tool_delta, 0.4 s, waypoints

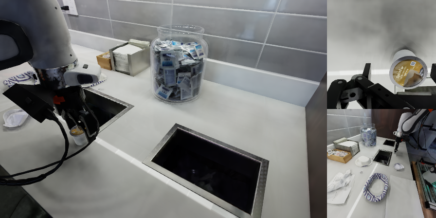R -228 359 352, 1 100 -2, -82 2 57, 87. Camera 389, 1 60 80, 100 -1 0

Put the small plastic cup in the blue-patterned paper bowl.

R503507513496499502500
